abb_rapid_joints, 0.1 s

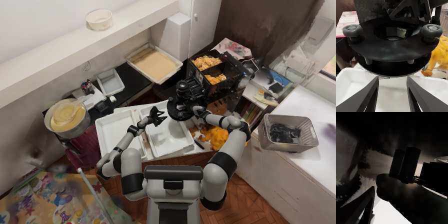R joints -72 29 -99 -72 -100 11 -27, 615 -118 306, 89 14 -42, -29 90 -31, 47. L joints -6 42 -23 -103 28 2 -36, 516 68 262, 49 -84 -23, -86 -51 0, 39. Camera -146 0 1324, 54 4 -84, 3 -100 -2
T_ROB_R: MoveAbsJ [-71.6,28.6,-98.7,-72.0,-99.5,10.6,-27.1], vmax, fine, tool0;
T_ROB_R: g_MoveTo 46.8;
T_ROB_L: MoveAbsJ [-6.3,42.0,-23.3,-103.2,28.0,1.5,-36.2], vmax, fine, tool0;
T_ROB_L: g_MoveTo 39.3;

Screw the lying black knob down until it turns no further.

T_ROB_R: MoveAbsJ [-71.7,29.0,-98.8,-70.5,-101.2,11.2,-23.2], vmax, fine, tool0;
T_ROB_R: g_MoveTo 28.1;
T_ROB_L: g_MoveTo 39.9;
